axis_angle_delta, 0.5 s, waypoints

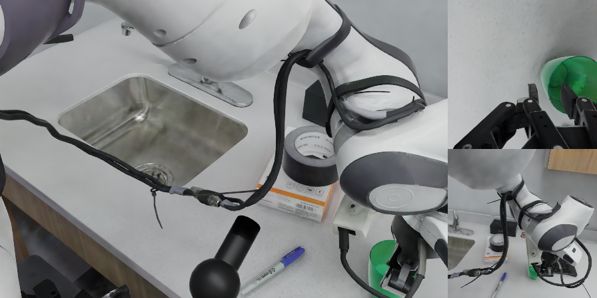R 411 -309 254, 12 15 -98, 98 17 14, 28. Camera -78 -388 855, 60 47 -65, 61 -79 0

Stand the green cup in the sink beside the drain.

position: 0.5 0.4 -3.2; rotation: -0.60 -0.80 0.03 0.4; gripper: 0.0
